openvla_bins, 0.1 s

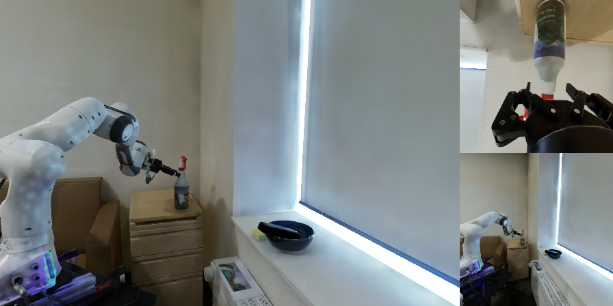R -293 122 1562, 84 37 39, -37 -11 92, 89. Camera 538, 1 -99 -13

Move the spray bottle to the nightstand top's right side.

118 117 123 128 128 128 254
